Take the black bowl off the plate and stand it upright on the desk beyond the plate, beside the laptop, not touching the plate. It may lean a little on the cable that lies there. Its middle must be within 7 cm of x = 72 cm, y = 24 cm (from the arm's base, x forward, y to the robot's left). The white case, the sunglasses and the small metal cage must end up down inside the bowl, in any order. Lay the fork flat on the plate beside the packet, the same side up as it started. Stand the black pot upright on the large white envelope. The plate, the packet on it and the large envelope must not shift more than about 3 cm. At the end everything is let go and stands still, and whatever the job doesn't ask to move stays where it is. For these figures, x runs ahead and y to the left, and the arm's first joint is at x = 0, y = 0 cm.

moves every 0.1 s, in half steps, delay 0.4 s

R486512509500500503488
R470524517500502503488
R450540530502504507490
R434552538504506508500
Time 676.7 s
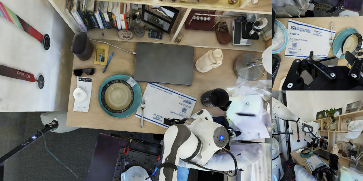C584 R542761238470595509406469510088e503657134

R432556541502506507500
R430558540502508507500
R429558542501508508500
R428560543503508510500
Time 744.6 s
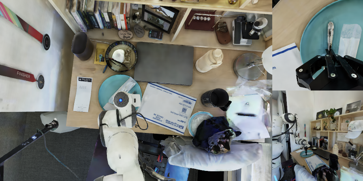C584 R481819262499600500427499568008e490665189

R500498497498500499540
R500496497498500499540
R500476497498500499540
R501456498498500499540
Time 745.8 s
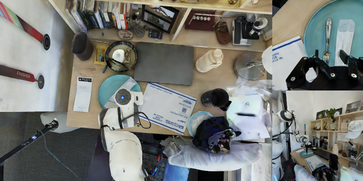C584 R485807264499600500427499568066e493661181

R586462484498484499500
R571466485500488500500
R576462489500488500500
R577458490501486498500
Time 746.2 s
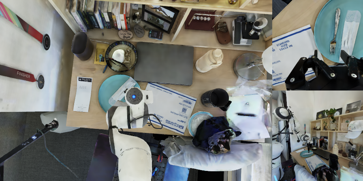C584 R497800265499600500424499565068e497659175

R588456493500484497500
R570462493500488497500
R574460495500488497500
R578460496498486499500
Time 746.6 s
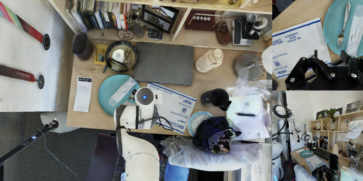C584 R507796264499600500422499562068e500658171

R590456497498484499500
R572464497500488497500
R575464496500488497500
R576462495500486497500
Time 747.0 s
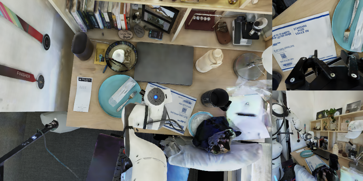C584 R518791264499600500419499559068e502657169

R588458496500486497500
R574464495500488497500
R576462495500488497500
R578462496498486499500
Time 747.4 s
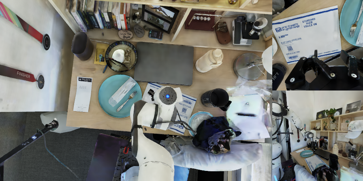C584 R528787265498600500417498555068e504657167

R587458497498486499500
R571466498498488499500
R576468499498488499500
R579470501498488499500
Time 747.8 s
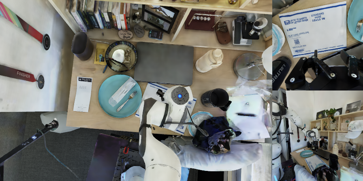C584 R539782265499600501414498551068e506657166

R588468503498486499500
R572478504498490499500
R574482508497490500500
R579484511497488500500
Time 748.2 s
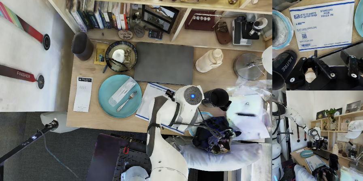C584 R550776265499600501412499547068e507657166

R592484514497486500500
R576490512497490500500
R582496514497490500500
R584500518497488500500
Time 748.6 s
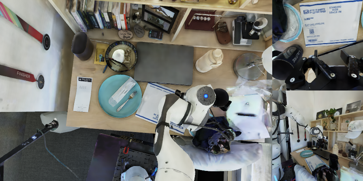C584 R561772265500600501410499543068e508657167

R596502519497486500500
R578504516498490499500
R580510517498490499500
R574514518499490502500
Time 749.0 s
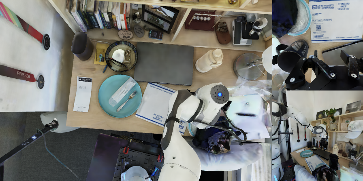C584 R572769266500600501408499539068e510659172

R571516518499490502500
R568516516499492502500
R556514512497494500500
R544518511
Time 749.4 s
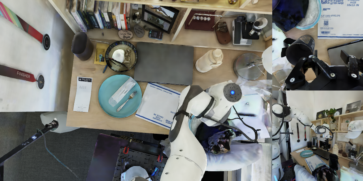C584 R583769267500600501406500535068e512661178

R533520509
R527522508
R525524506
R525522504
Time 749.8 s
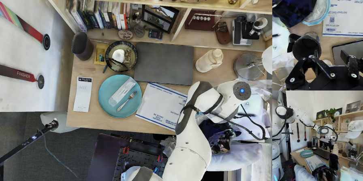C584 R591770269500600500405500532068e514664184

R525522504
R525522504
R522518504
R516514505
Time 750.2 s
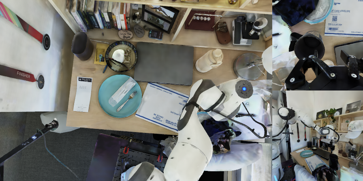C584 R593773270500600499405500532068e515666187

R514510505
R511508506
R511506506
R510506503
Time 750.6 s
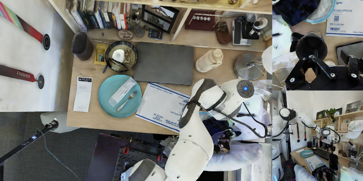C584 R595774270500600499405500532068e516667188

R509508504
R506506502
R502504504
hold
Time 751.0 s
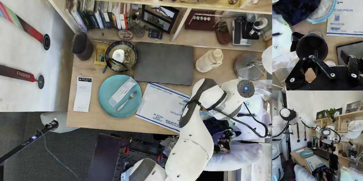C584 R596775270500600499405500532068e517667189

hold
hold
hold
hold
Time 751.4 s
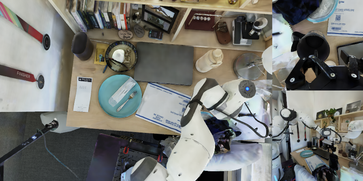C584 R597776270499600499405499531068e517668190

hold
R500530500501500498460
R499560502501500498460
R497574500500498500460
R497560498500498500460
